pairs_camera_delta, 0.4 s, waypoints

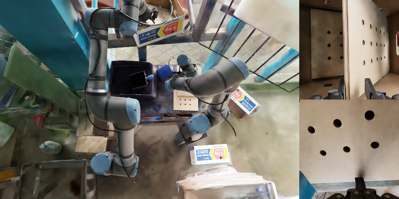R 291 -259 1560, 27 -3 96, -94 -21 25, 0. L 4 -421 1119, 30 3 95, 86 -44 -26, 32. Camera 2031, 0 -30 -95

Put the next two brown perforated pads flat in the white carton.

R: position x=+0 y=+0 z=+0 grip=+1 | L: position x=-14 y=-4 z=-42 rotation rx=+7.7 ry=+2.3 rz=-0.2 grip=+42
